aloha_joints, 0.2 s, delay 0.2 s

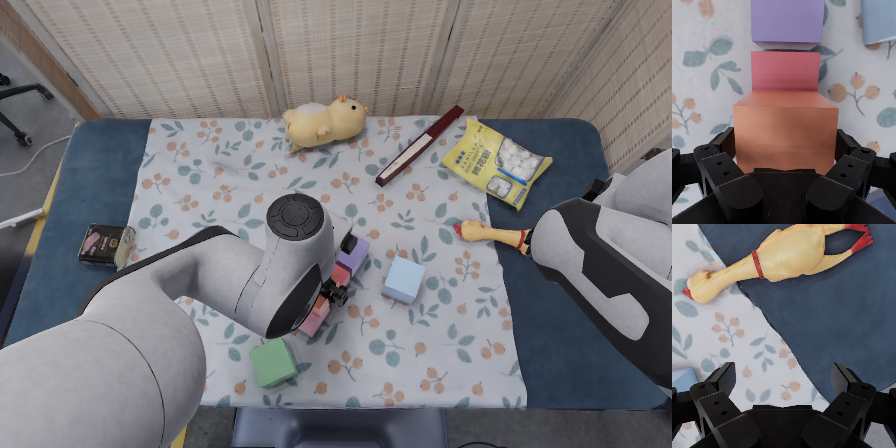R joints -21 -10 2 -145 0 135 -31, 419 -394 195, 0 -1 -100, -55 -84 1, 85. L joints -22 0 -6 -147 0 147 -40, 399 39 119, 0 0 -100, -54 -84 0, 81. Camera 201 -17 873, 40 2 -91, 1 -100 -2
[-0.380, 0.008, -0.108, -2.557, 0.000, 2.567, -0.694, 0.95, -0.374, -0.174, 0.039, -2.534, -0.002, 2.356, -0.536, 1.00]

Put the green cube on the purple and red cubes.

[-0.389, -0.292, -0.093, -2.641, -0.035, 2.351, -0.496, 1.00, -0.374, -0.174, 0.039, -2.534, -0.002, 2.356, -0.536, 1.00]
